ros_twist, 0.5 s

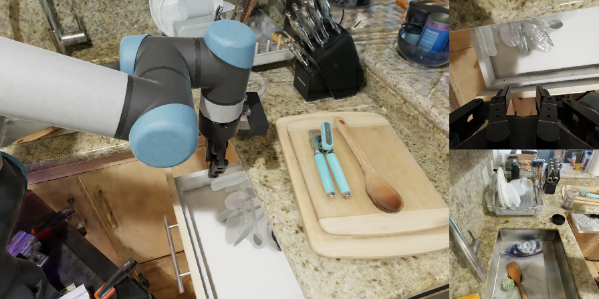R 421 -197 280, -4 13 -99, -70 -71 -7, 36. Camera 78 -483 782, 56 41 -72, 59 -80 0

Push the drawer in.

twist: {linear: {x: -0.174, y: 0.062, z: -0.115}, angular: {x: -0.15, y: -0.03, z: 0.16}}
gripper: {position: 0.036}
